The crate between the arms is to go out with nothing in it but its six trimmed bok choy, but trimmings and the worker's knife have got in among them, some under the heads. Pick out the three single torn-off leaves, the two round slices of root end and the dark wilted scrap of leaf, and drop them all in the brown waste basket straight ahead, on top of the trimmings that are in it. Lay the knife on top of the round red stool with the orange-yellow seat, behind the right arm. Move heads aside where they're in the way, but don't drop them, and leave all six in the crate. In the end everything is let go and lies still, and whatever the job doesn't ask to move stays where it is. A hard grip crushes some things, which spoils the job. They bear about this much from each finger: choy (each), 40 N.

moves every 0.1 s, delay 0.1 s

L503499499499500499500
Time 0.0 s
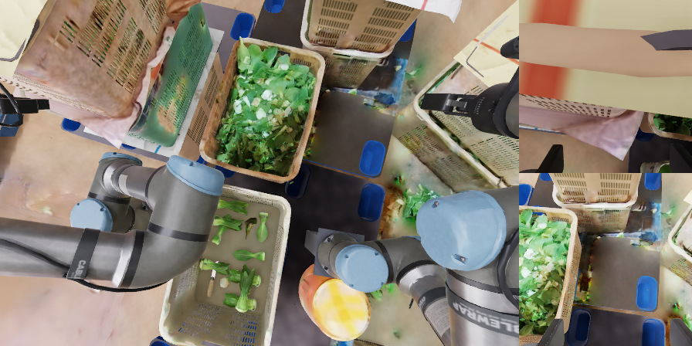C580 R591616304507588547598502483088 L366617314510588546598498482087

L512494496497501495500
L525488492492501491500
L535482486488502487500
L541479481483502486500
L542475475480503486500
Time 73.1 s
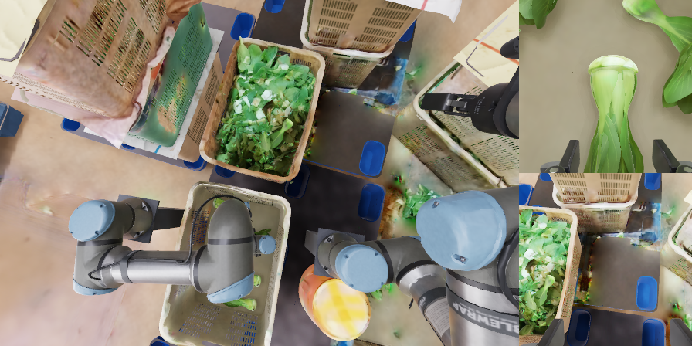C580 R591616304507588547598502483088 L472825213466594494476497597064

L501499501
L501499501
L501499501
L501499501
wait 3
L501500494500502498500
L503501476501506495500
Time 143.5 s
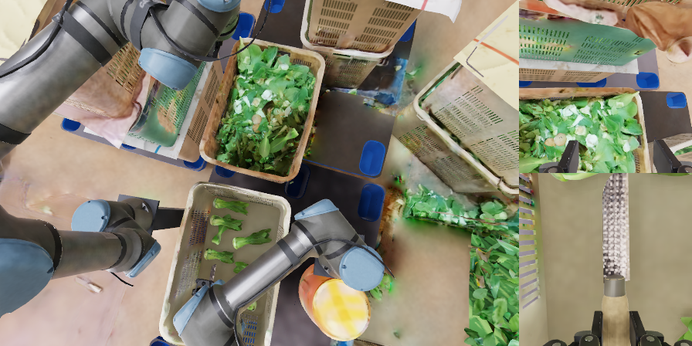C580 R416830152497600501598503483025 L469629363479585549534459585065

hold
R504496499
R514485495504501500490
R528467490509502501490
R542449487514503502490
R554435490516503505490
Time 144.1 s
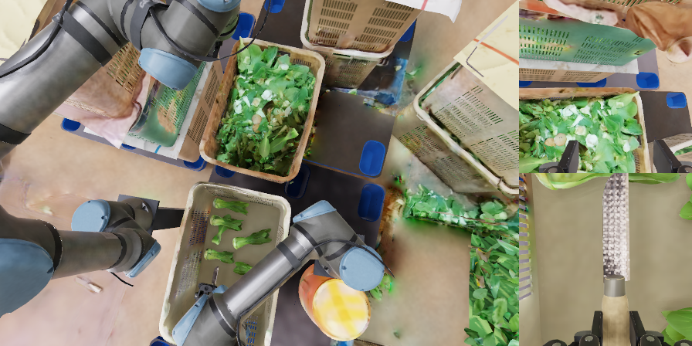C580 R425820149496599511598506481025 L469629363479585549534459585065

R561425496517502508490
R564418504518501511490
R562415513517500513490
R557417521515499515490
R549424526512498516490
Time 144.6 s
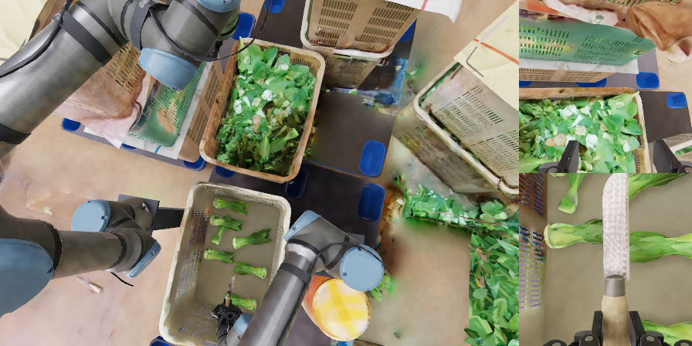C580 R454784152480591537595528484025 L469629363479585549534459585065

R538435526510497515490
R527450522507497513490
R516469515504498508490
R507487507501499504490
R501497502
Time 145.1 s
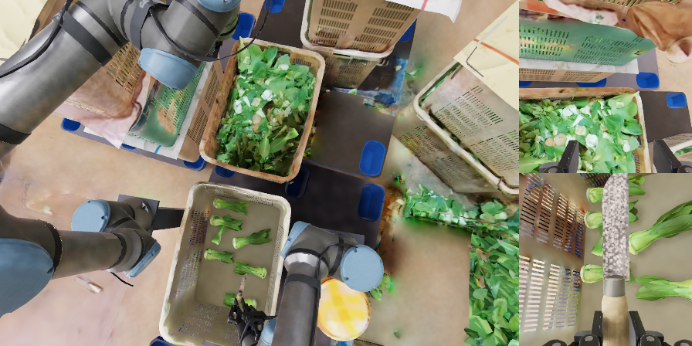C580 R465763161463582545589545491025 L469629363479585549534459585065

hold
hold
hold
R507494494497500501490
R526477479490500503490
R550457462480500505490
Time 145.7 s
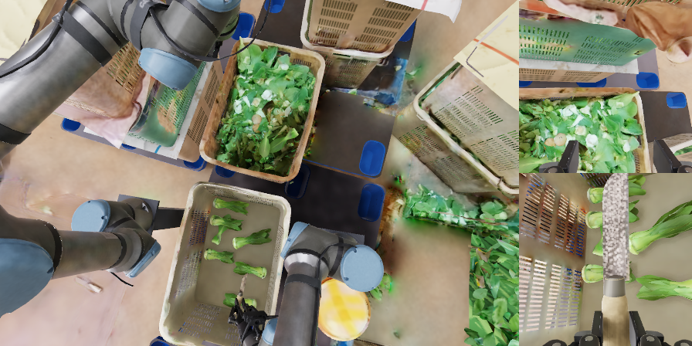C580 R468761159462583541588546489025 L469629363479585549534459585065

R569444456472500504490
R575444464469500502490
R568453476473499499490
R547470488482499498490
R522487495492500498490
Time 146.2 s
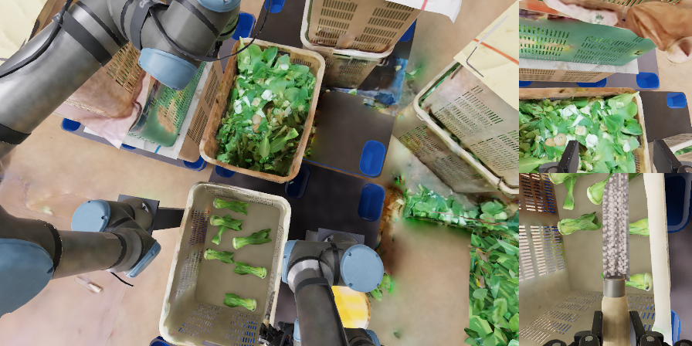C580 R498739145460591505587540472025 L469629363479585549534459585065

R505497499
hold
hold
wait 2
R508503494499499499490
R531513482497498496490
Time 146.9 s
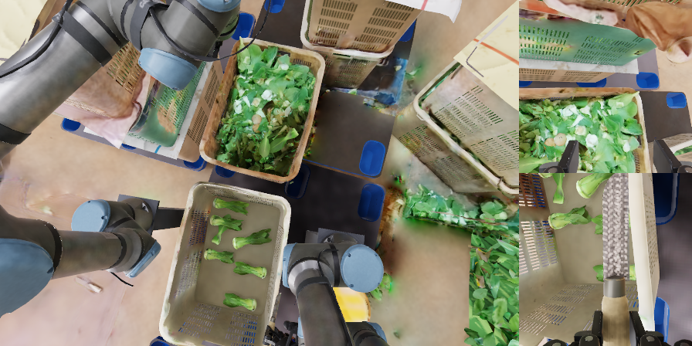C580 R499738144461592503588538471025 L469629363479585549534459585065

R563525467496496491490
R593536462496495486490
R614542467497494483490
R625545482499494482490
R624543498502494483490
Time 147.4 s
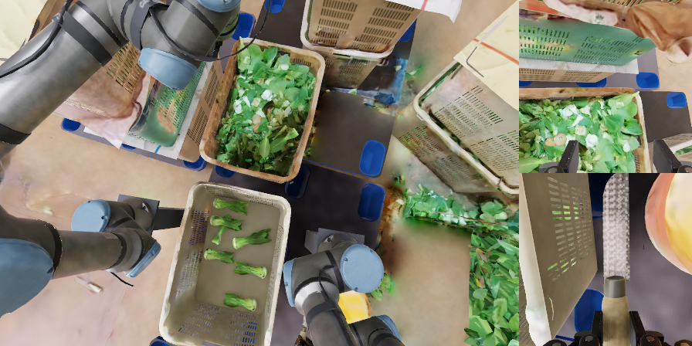C580 R541754130481598496596517476025 L469629363479585549534459585065

R610537513504495486490
R586529520505496489490
R554518518504498493490
R523508509502499497490
R505502502
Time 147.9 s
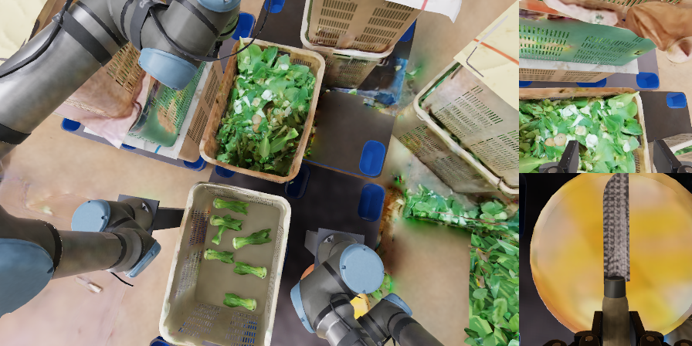C580 R576765136497600501598503482025 L469629363479585549534459585065

hold
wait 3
R500507501
R500513501
R500517500
R500516499
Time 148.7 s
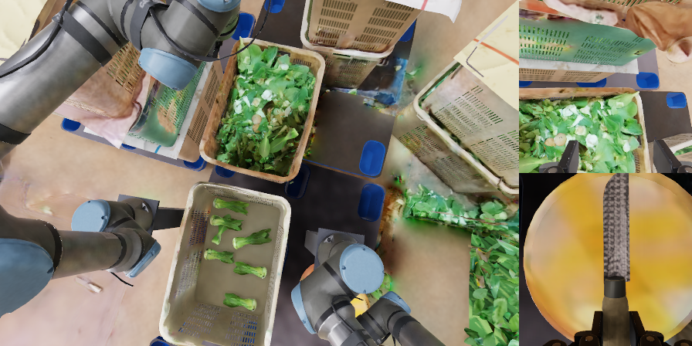C580 R576769136497600501598503482025 L469629363479585549534459585065

R500515500
R500515500
R500516500
R500516499
R500516500
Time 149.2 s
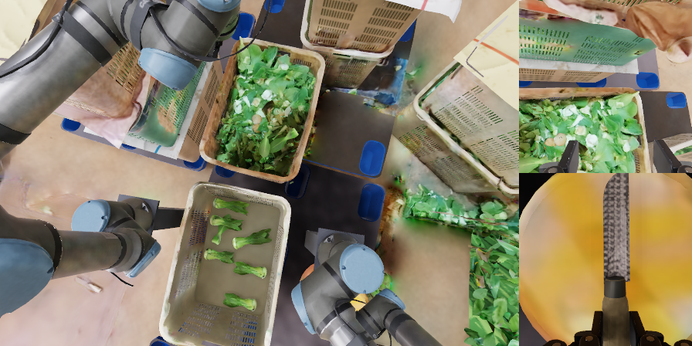C580 R576776136497600501598503482025 L469629363479585549534459585065

R500515500
R500514500
R500513500
R500509500
R500506500
